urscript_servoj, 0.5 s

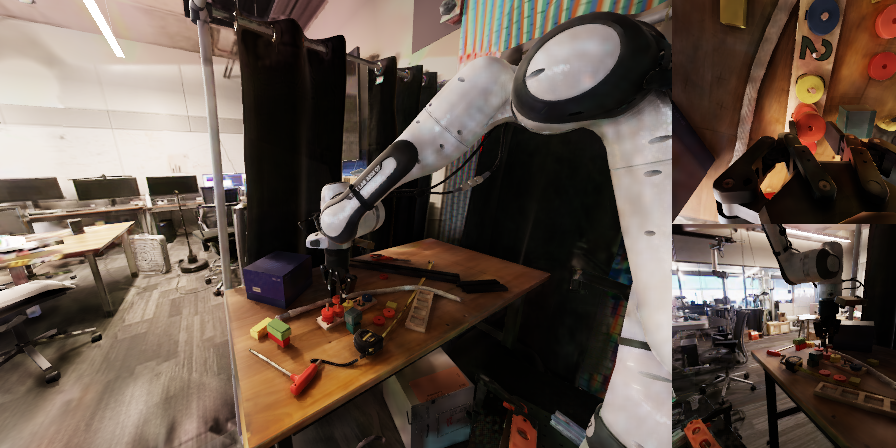R joints -1 16 6 -119 -1 135 -83, 585 51 71, -1 0 -100, -100 3 1, 35. Camera 135 471 457, 71 -66 -24, -69 -72 -3
servoj([-0.0157, 0.2867, 0.1032, -2.0718, -0.0228, 2.3574, -1.4548])
rq_move(145)

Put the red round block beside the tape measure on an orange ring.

servoj([-0.0140, 0.2923, 0.1033, -2.0779, -0.0239, 2.3690, -1.4522])
rq_move(255)
